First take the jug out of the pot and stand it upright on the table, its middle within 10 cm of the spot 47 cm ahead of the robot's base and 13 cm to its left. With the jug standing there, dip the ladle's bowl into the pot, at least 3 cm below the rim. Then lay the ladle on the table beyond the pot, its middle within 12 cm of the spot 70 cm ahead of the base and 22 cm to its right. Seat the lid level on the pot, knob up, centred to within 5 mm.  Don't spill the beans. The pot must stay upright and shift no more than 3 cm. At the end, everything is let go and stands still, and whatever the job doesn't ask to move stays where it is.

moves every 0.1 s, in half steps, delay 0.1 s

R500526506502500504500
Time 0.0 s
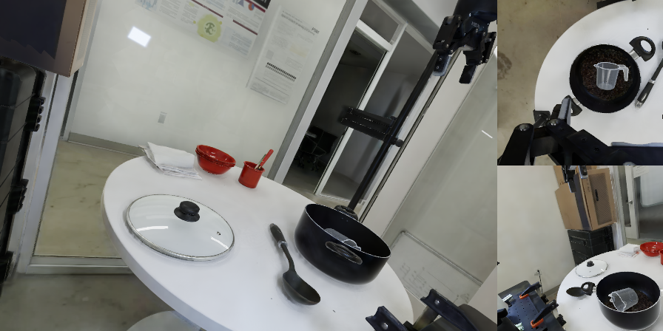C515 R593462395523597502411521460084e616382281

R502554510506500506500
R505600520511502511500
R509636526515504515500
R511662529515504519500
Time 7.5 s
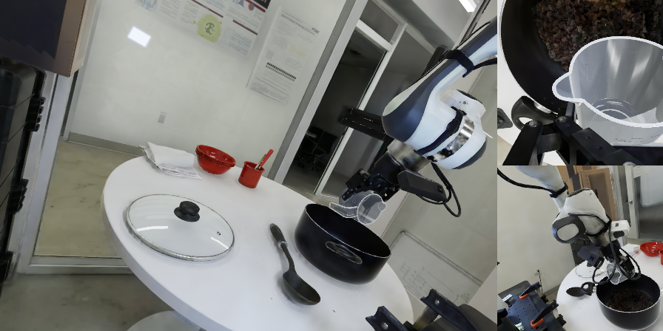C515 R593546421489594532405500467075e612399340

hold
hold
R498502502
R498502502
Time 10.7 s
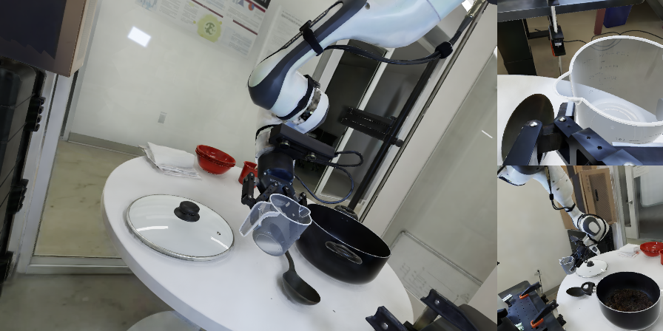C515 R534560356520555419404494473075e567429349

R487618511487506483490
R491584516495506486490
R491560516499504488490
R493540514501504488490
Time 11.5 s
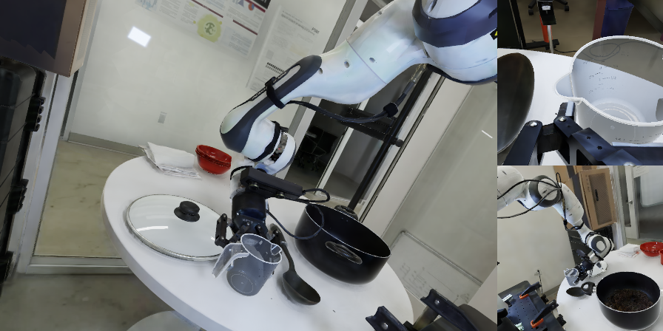C515 R531580356521547414404495474075e563454355

R504512504503504488490
R504512504503504488490
R504512504503504488490
R504510502501502490514
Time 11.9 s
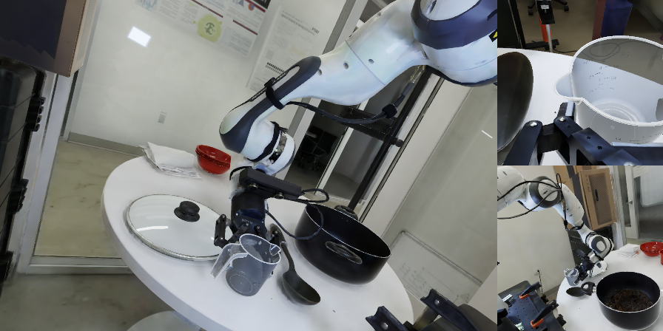C515 R531580356520547414403496475075e563455355

R504508502502500492510
R504506502502498494510
R504502502
R504500502
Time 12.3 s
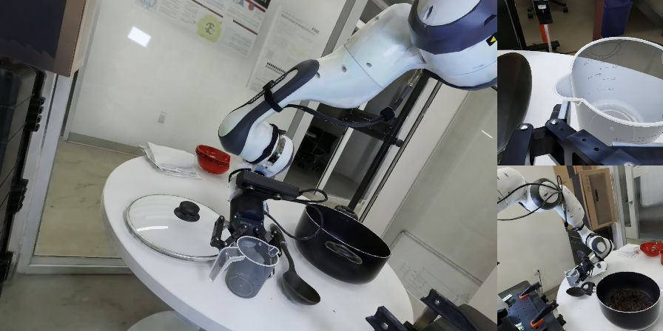C515 R531581356521546414403500476084e563456355

hold
hold
hold
hold
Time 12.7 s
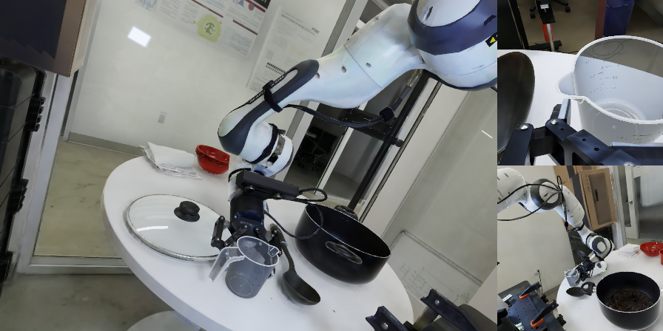C515 R531581356522546414403500476084e563457355

hold
hold
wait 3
R497488522
R490476545
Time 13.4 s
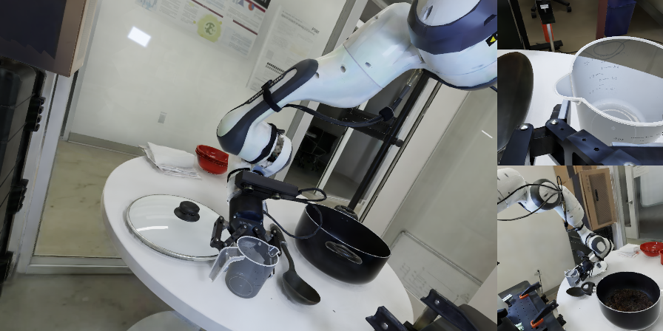C515 R531581356522547414403500475084e563456355

R483446567504500500500
R478426583508502500500
R488404573522502499500
R499388560534502498500
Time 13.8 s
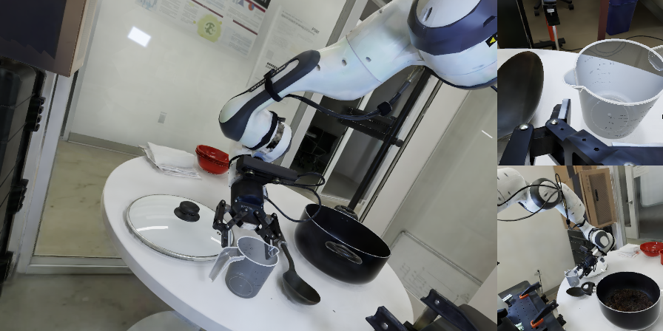C515 R529575365523549416403502474084e563454355

R523396551554502497500
R542414544570500495500
R564442535582500494500
R579464526588500492500
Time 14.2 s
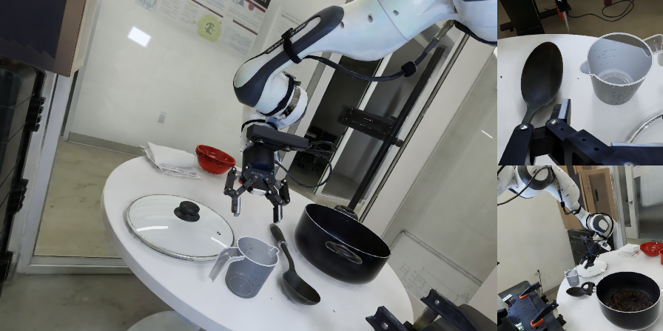C515 R529562378524569432403510476084e564437350

R589480522590500494462
R593486521588500494462
R589494520582500496465
R583498520574500496475
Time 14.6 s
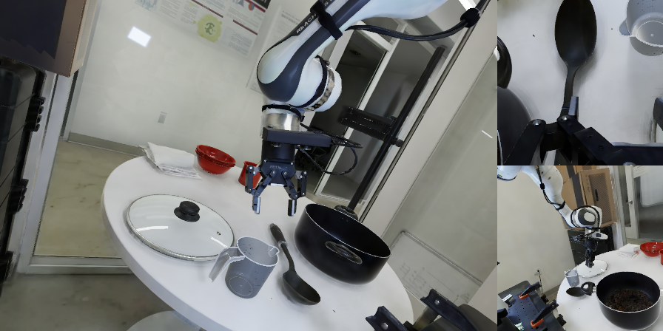C515 R540561388530591470405526484066e564416337

R569508515558500499485
R557518511544500502495
R536512502526500505500
R522504495514500505500
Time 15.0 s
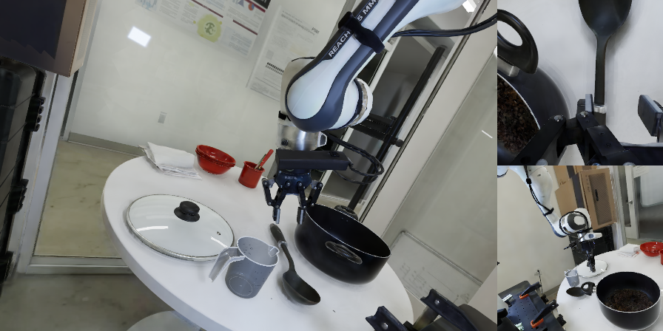C515 R549563393533594498406533492045e563410329

R510498494506500504500
R504496494
R502496492
R502496492
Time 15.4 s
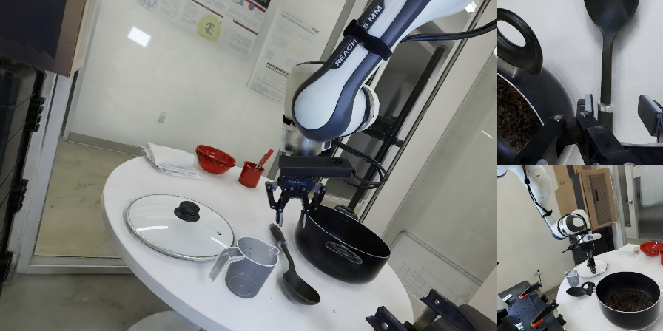C515 R551564393533595501406533493045e562410328

R504496492
R504494492
R502494494
R500494496
